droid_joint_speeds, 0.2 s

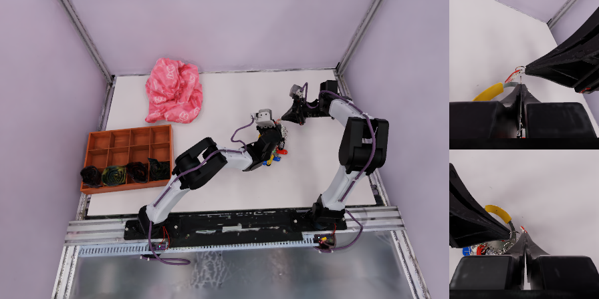R joints -7 107 72 -32 -61 -63, 405 -221 104, 30 85 -44, 94 -34 -1, 2. L joints -61 134 84 40 -37 -39, 375 -196 90, 91 -39 -14, -26 -80 53, 2. Camera -177 47 947, 47 -2 -89, -5 -100 0

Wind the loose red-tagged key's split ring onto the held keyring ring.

[0.00, 0.01, 0.02, -0.01, 0.00, -0.01, 1.00, 0.00, 0.00, -0.01, 0.02, 0.01, -0.01, 1.00]
